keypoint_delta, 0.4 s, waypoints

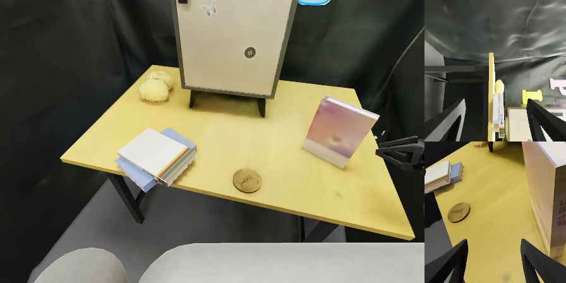R 449 413 371, -72 39 57, 69 31 66, 51. L -450 591 -106, -43 1 90, 0 -100 1, 61. Base. Camera 614, 0 72 70, 100 0 0

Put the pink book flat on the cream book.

R558421547519549499525503516 L500500500500496500500505500 B500500500
